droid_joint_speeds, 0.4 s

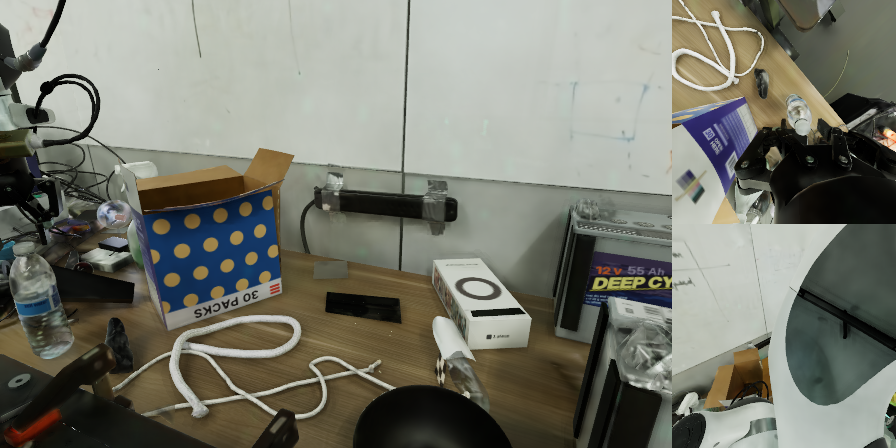R joints 39 22 15 -131 -17 152 20, 299 441 209, 0 -1 -100, -74 68 -1, 56. Camera 5 -261 448, 83 42 -36, 45 -89 -3

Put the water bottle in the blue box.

[-0.01, 0.00, 0.00, 0.00, 0.00, 0.00, -0.01, 0.97]
